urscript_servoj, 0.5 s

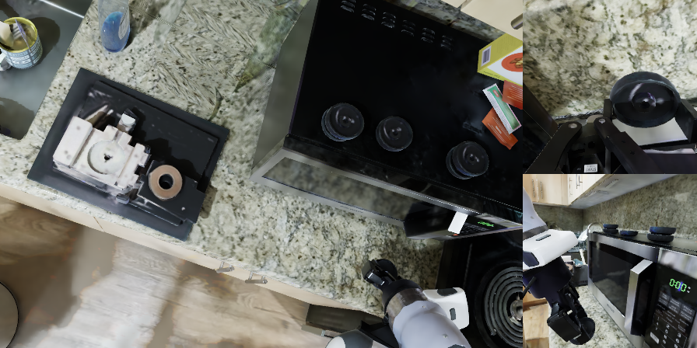R joints -21 -7 -12 -154 -5 174 6, 447 -276 107, 38 -25 -89, 54 84 0, 61. Camera 452 208 1006, 21 -25 -95, -5 -97 24
servoj([-0.3681, -0.1223, -0.2025, -2.6795, -0.0893, 3.0397, 0.1081])
rq_move(78)

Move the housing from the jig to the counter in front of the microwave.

servoj([-0.4219, 0.0994, -0.2643, -2.4961, 0.2186, 3.0596, -0.1517])
rq_move(194)
